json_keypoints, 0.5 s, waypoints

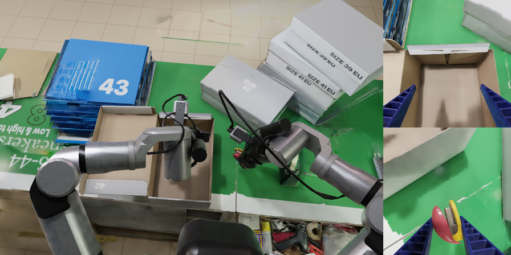R 465 -119 88, 29 37 -88, 87 -50 7, 41. L 494 87 171, 67 2 -74, 4 -100 0, 103. Camera 19 28 1030, 49 3 -87, 10 -100 2
{"right": {"points": [430.7, -162.8, 194.1, 438.6, -103.4, 85.7, 491.8, -133.8, 90.3]}, "left": {"points": [413.3, 84.2, 260.1, 496.5, 25.6, 171.6, 491.9, 148.5, 171.4]}}

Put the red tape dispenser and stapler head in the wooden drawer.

{"right": {"points": [398.9, -166.9, 203.5, 425.6, -118.3, 96.7, 442.7, -128.5, 98.2]}, "left": {"points": [413.5, 84.2, 260.0, 496.7, 25.6, 171.5, 492.0, 148.8, 171.3]}}
